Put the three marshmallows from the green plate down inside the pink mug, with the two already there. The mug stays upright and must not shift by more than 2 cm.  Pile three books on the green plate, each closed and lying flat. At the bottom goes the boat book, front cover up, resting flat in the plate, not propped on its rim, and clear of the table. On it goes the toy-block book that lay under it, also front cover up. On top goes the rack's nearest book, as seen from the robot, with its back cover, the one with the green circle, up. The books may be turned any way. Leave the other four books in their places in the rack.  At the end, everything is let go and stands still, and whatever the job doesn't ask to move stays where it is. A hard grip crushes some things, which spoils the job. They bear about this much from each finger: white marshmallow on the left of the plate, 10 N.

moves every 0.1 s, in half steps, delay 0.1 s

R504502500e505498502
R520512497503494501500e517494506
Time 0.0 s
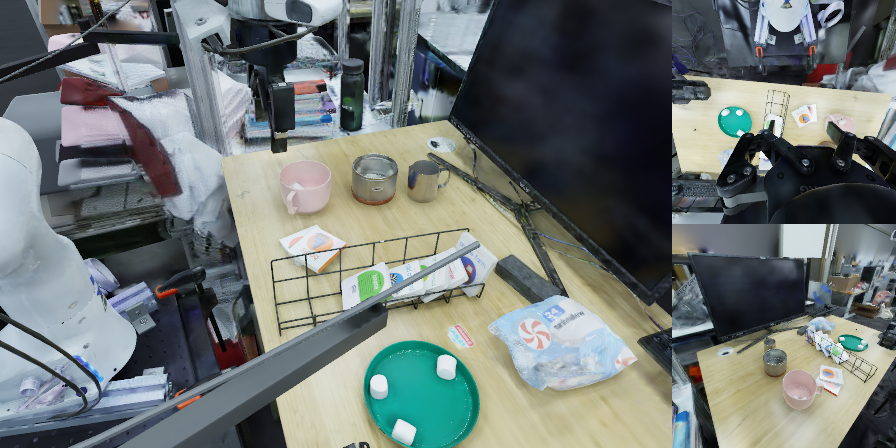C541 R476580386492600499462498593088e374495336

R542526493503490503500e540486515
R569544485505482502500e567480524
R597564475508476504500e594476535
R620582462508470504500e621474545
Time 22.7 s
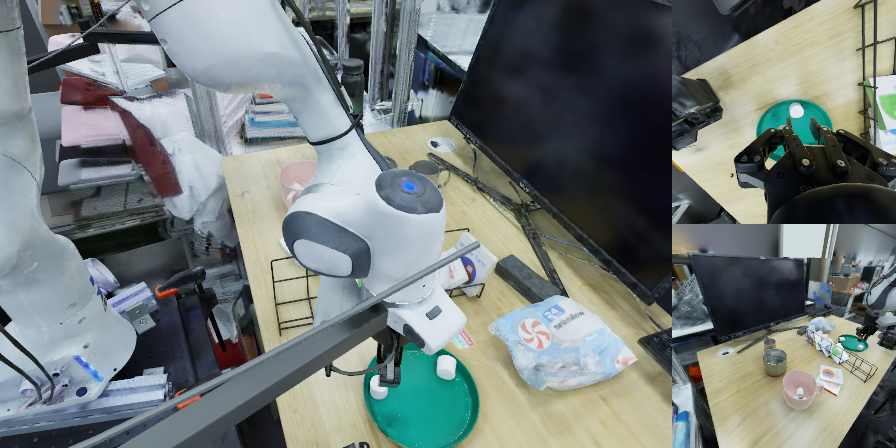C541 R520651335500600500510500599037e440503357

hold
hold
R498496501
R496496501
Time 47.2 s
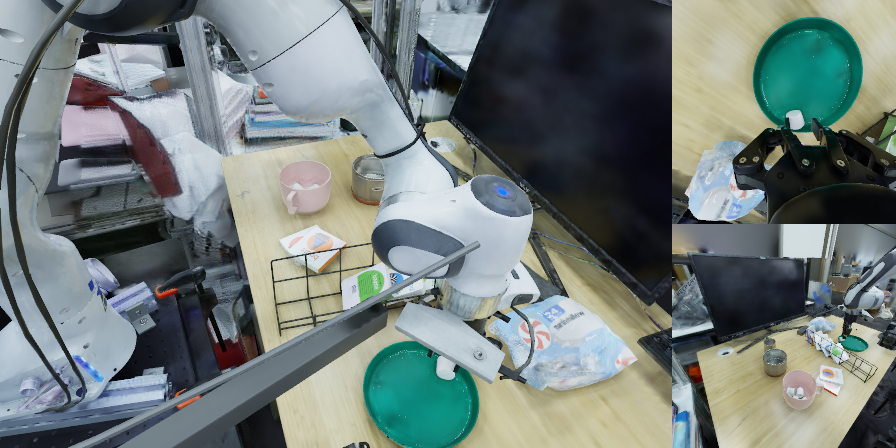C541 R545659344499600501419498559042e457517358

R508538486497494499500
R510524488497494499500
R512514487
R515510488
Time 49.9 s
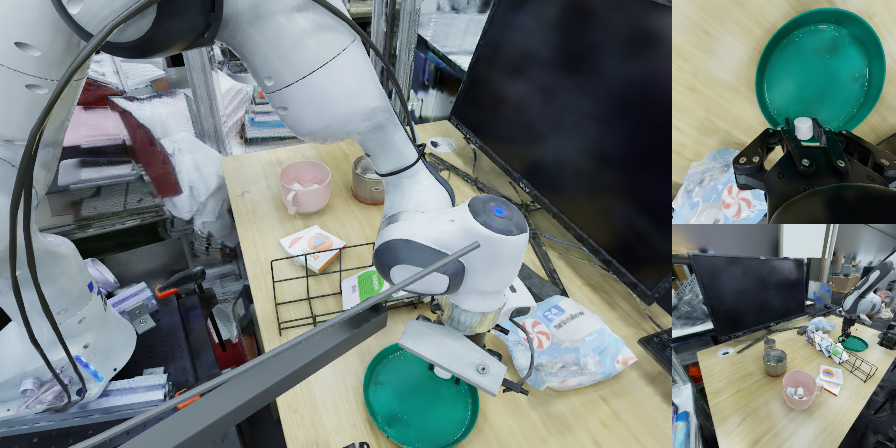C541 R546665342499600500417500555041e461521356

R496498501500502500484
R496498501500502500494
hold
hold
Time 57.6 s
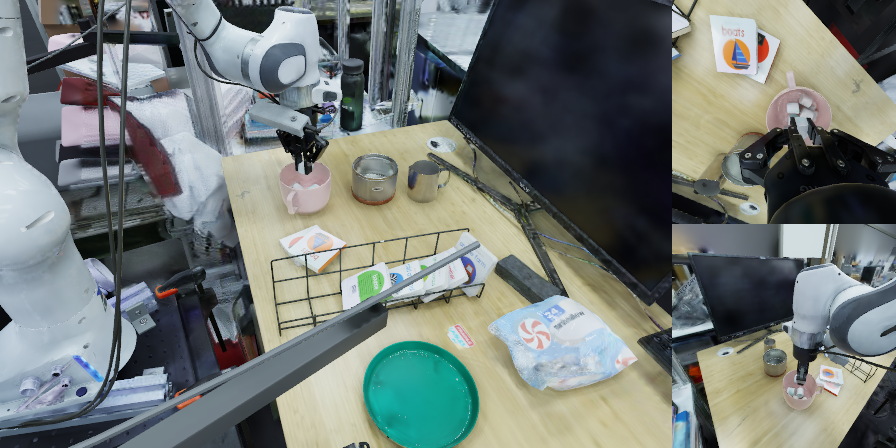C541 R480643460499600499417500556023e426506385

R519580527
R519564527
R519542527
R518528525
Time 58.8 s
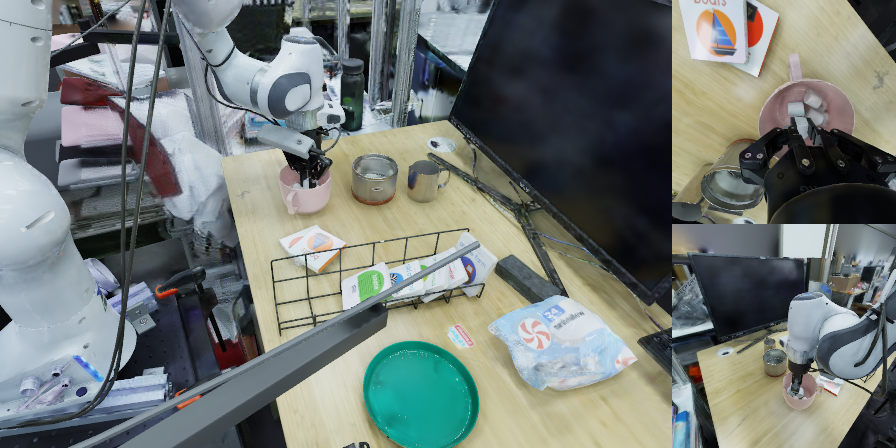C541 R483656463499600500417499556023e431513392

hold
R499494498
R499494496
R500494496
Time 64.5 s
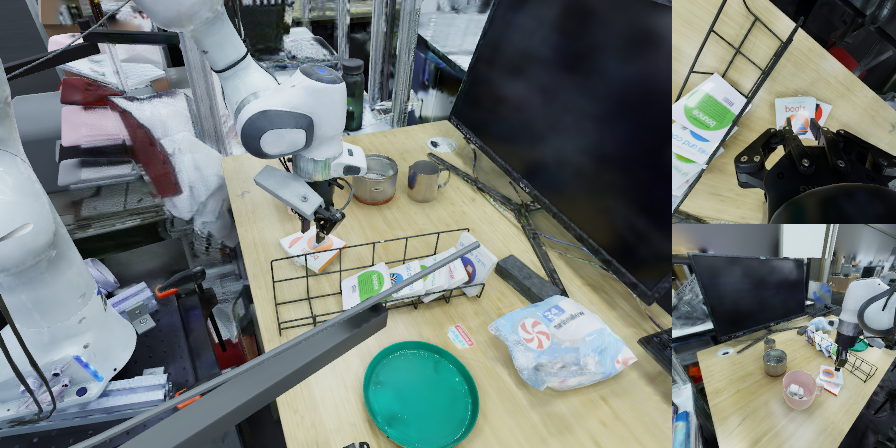C541 R488649411492600505424491565037e425499369

R519508512
R515510507
R510510503
R505506502
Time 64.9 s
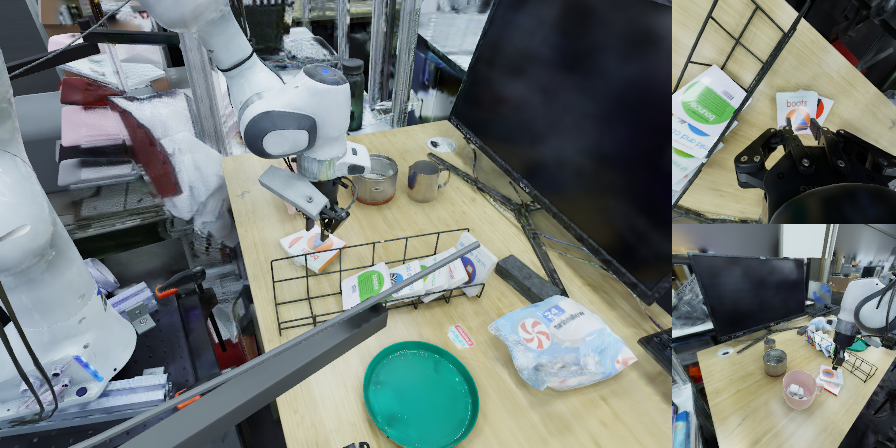C541 R490650412492599507424490564037e426499370

hold
hold
R497496499
R497496499
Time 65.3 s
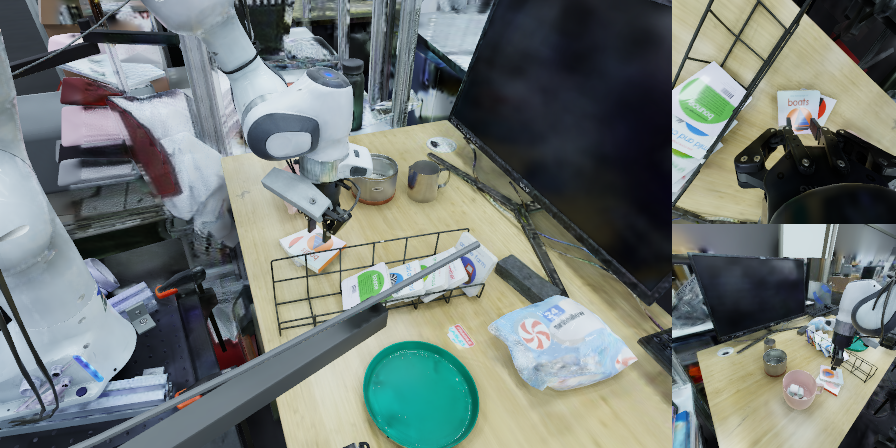C541 R491651413492599507423490563037e427500370

R497496499
R497496499
R497496499
R497496499
R497496499
R497496499
R497496499
R497496499
R497496499
R497496497
R495498498
R495500498
R494500496
R495500498
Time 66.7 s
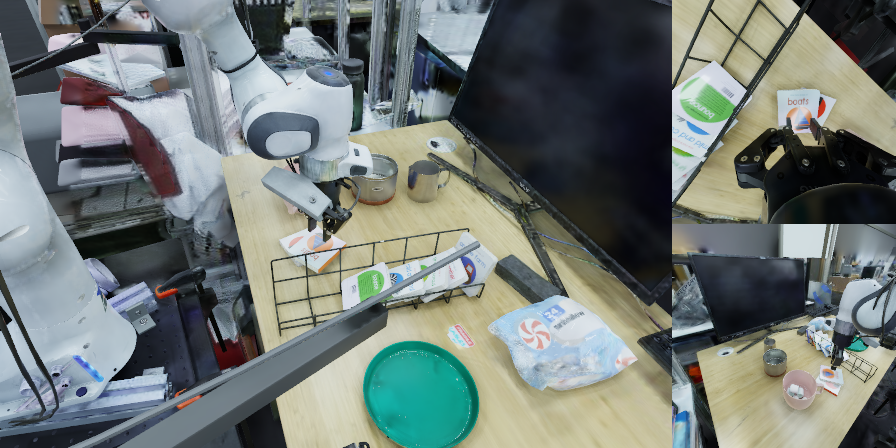C541 R491650413492599507423490563037e427500370

hold
hold
hold
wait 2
R500500500498500501540
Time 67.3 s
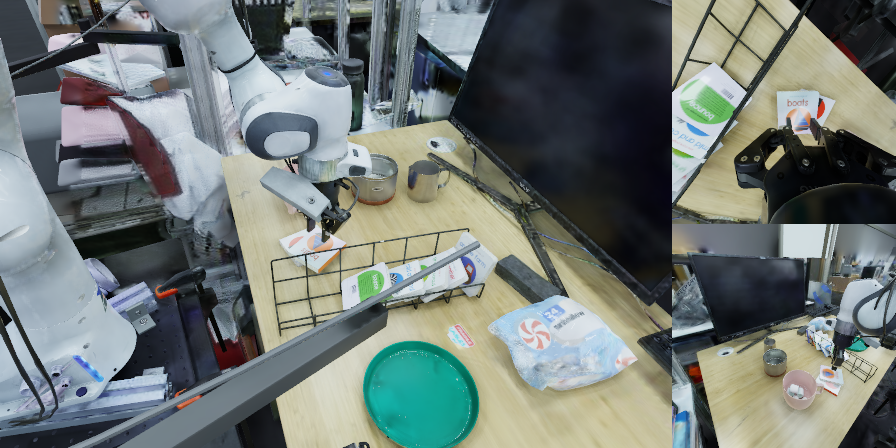C541 R491650413492599507423490563037e427500370

R500500500498500501540
R500500500498500501540
R500500500498500501538
R500500500498500501529
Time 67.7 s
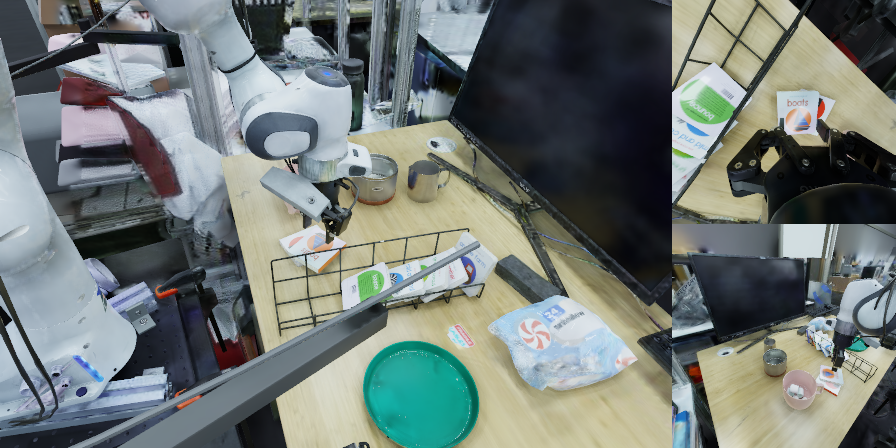C541 R491650413492599507424490564064e427500370

R500500500498500501519
R500500500498500501510
hold
hold
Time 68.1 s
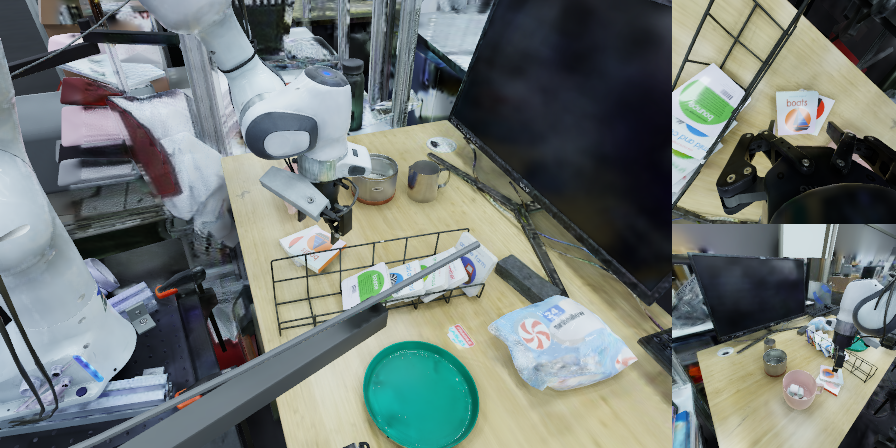C541 R490650413492599507424490564088e427500370

hold
hold
hold
hold
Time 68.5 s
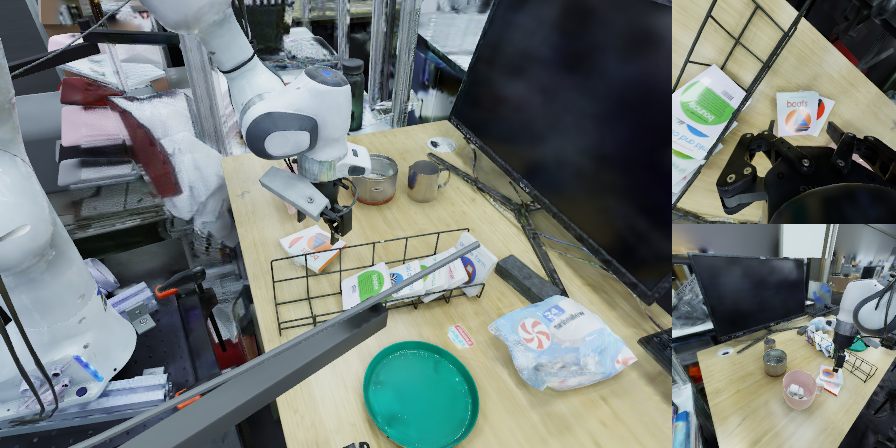C541 R490650412492600506424490564088e427500370

hold
R503522501500496500500
R501544502500492500500
R501566502500492500500
R503582503502492499500
R508580505504494499500
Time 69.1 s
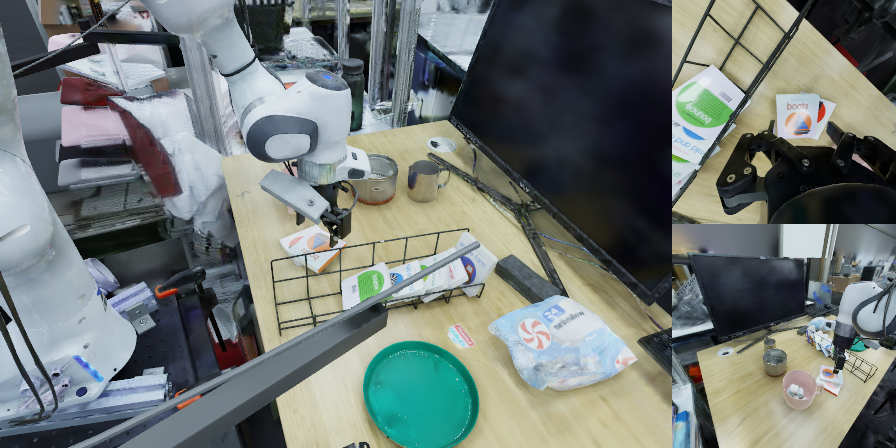C541 R489653412491599505423490563088e428501372

R511574507
R514554508
R515536507
R515524507
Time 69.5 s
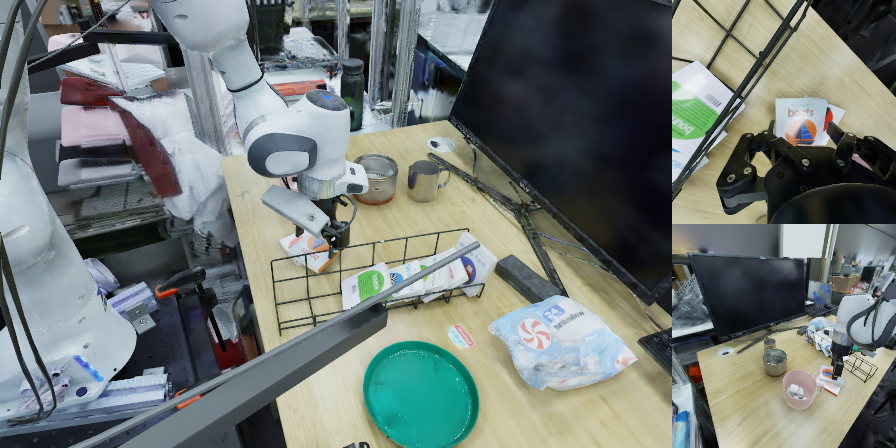C541 R489661412490599504422490562088e433504376

R513516506505498496500
R510516505505498496500
R507516502
R504512500
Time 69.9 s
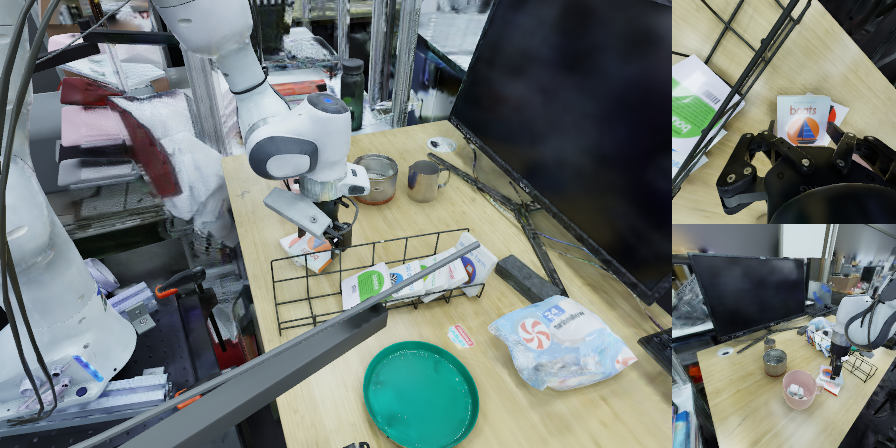C541 R490662413492600505422490561088e434505376

R503508501
hold
hold
hold
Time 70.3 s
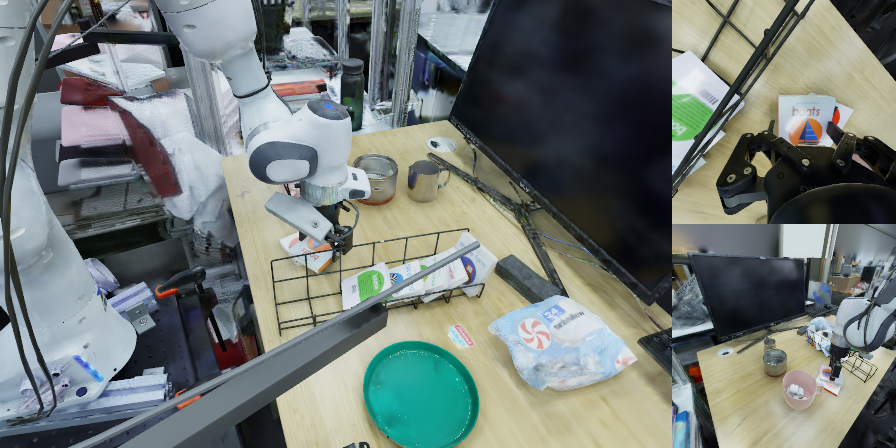C541 R490664413492600506421490561088e436506377

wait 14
R496496500
R494496502
R492496503
R489498504497502499500
R489498504
R486500503497502497500
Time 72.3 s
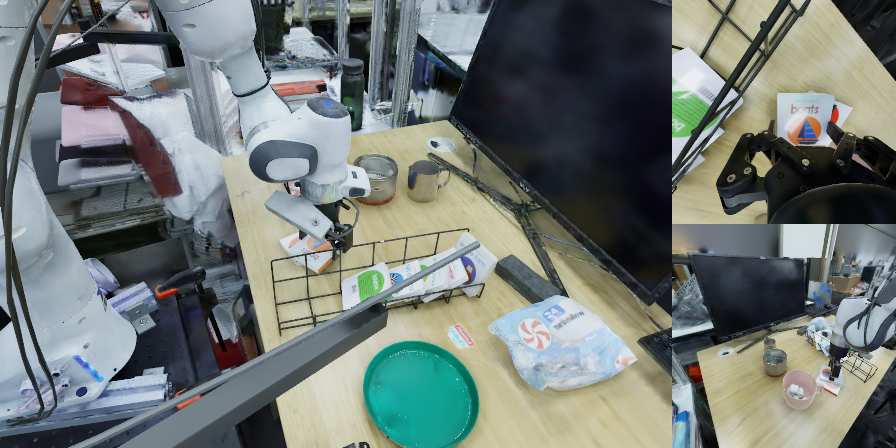C541 R490663414492600506421490560088e435506377

R489500500
R494498496
R495498493
R497498492
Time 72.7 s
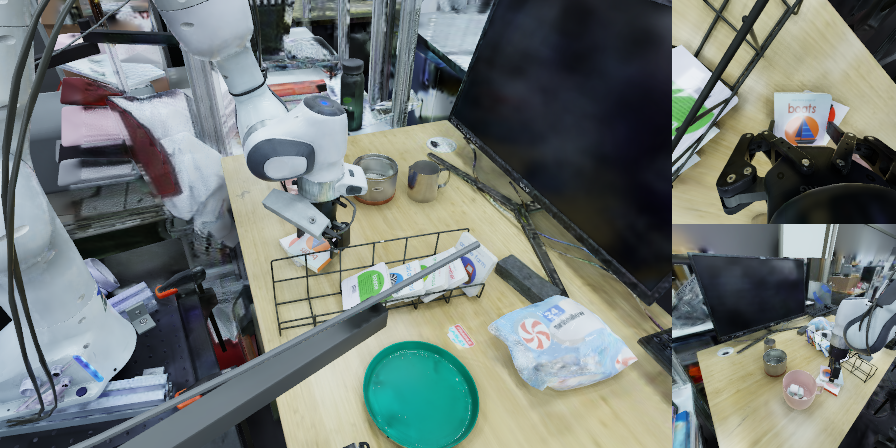C541 R489664415492600506421491560088e435506378

R498498494
R499500496
hold
hold
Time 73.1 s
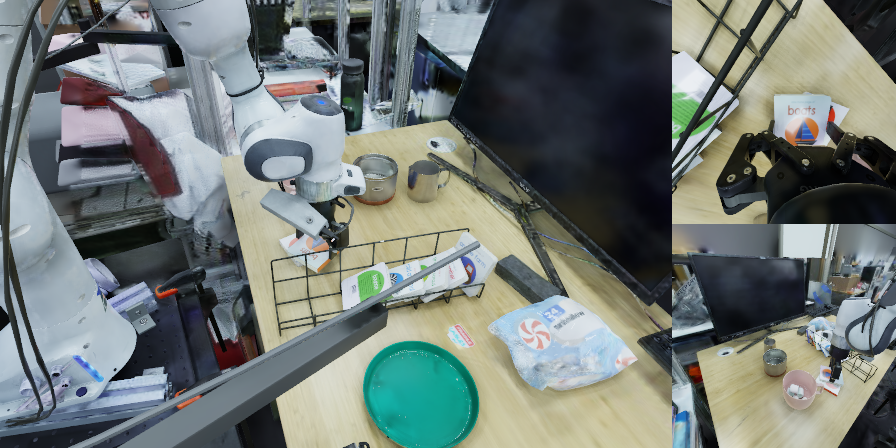C541 R489663414493600505421492561088e434506378

R500500500
R498500501497500499500
R499500503497500497500
R497500503
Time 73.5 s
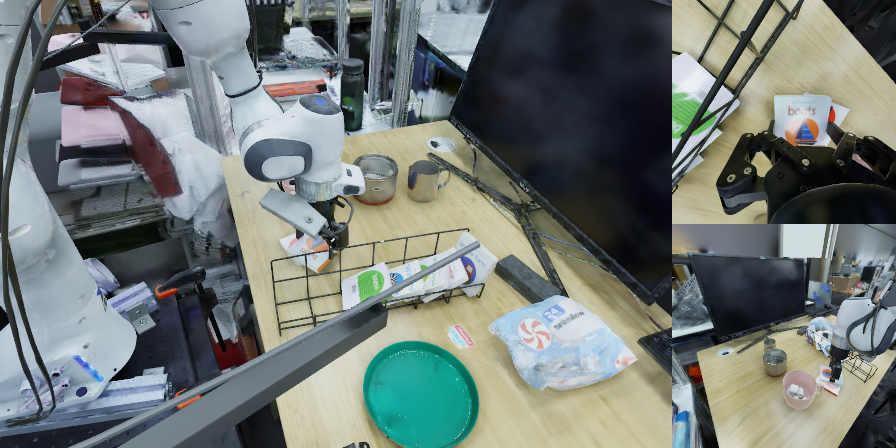C541 R489663414494600504421493561088e434506378

R495500504499500496500
R496498501
R496498501
hold
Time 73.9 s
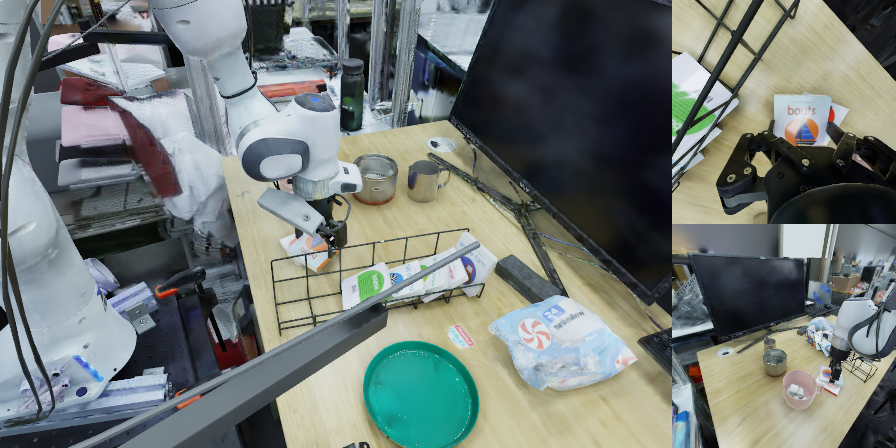C541 R488663414496600503421495561088e433506379

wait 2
R498500501
R495502504
R493504505
R492504507
R492506507
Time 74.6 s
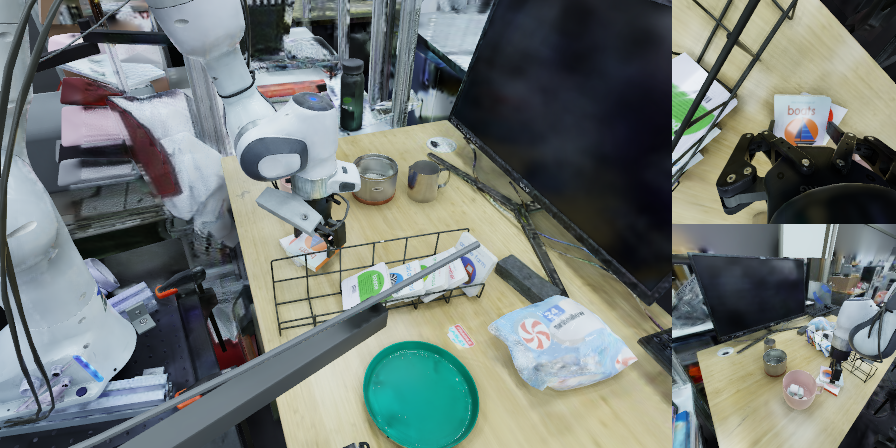C541 R488663415496600503421495561088e433506379

R492506507
R494506507
R494506507
R496506506
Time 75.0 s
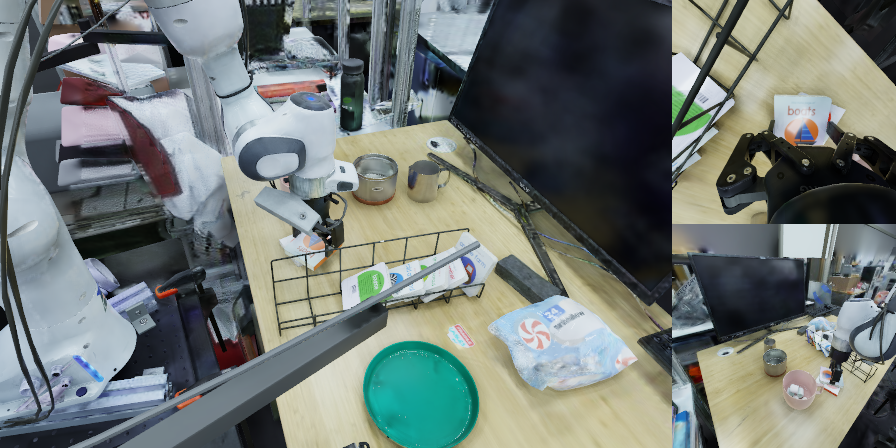C541 R487663415496600503421495561088e432506379

R495506504
R497506503
R497504503
R497504503
R498504505
R498504505
R498504505
R499504503
R501504502
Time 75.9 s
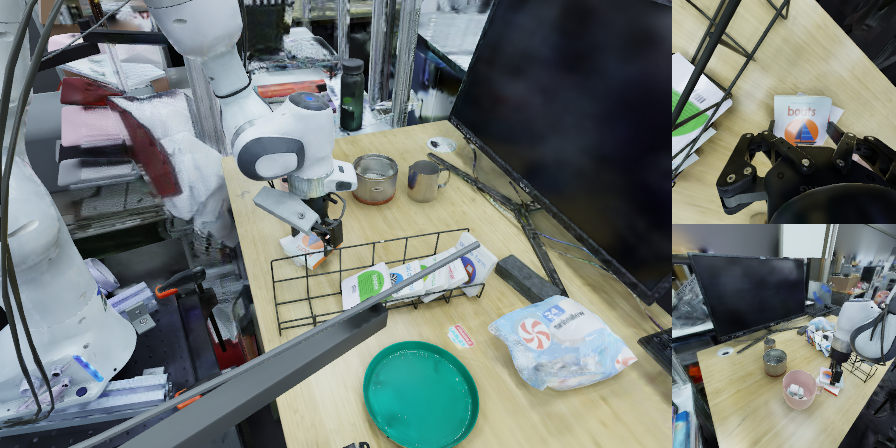C541 R486663416496600503421495561088e432506379

R500504500
R502504499
R502504499
R502504499
R502504499
R502504499
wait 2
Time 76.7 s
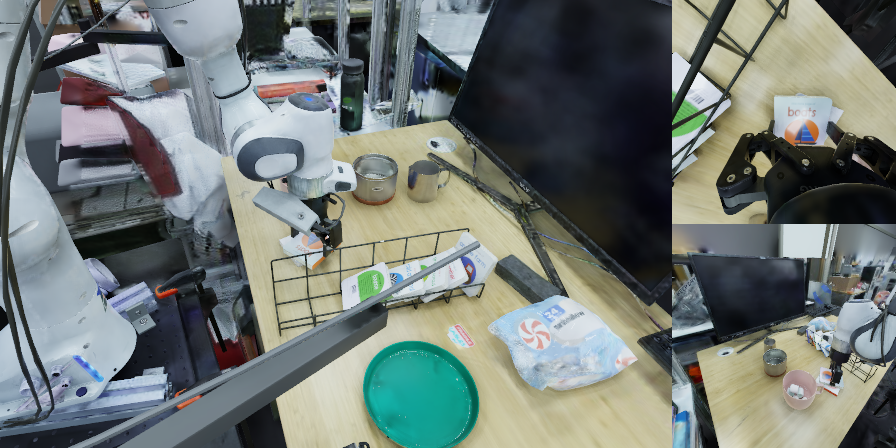C541 R486664416496600503421495561088e432506379

hold
hold
hold
hold
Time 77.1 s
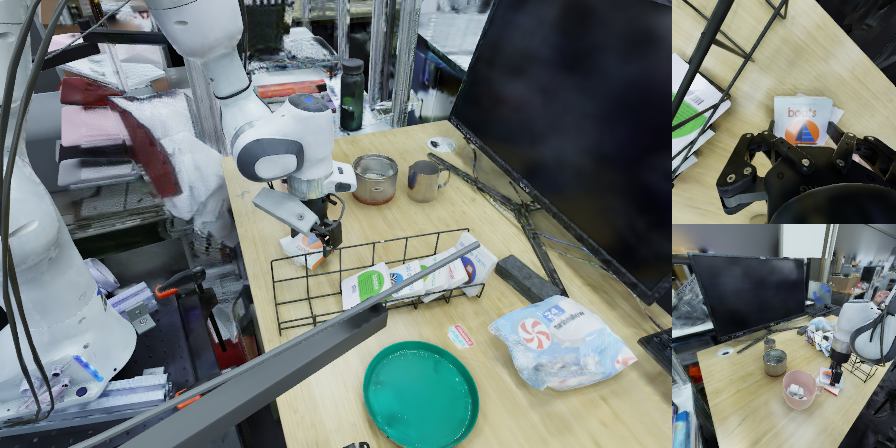C541 R486664416496600503421495561088e433506380

hold
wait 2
R503498501500498500487
R503498501500498500487
R503498501498498501488
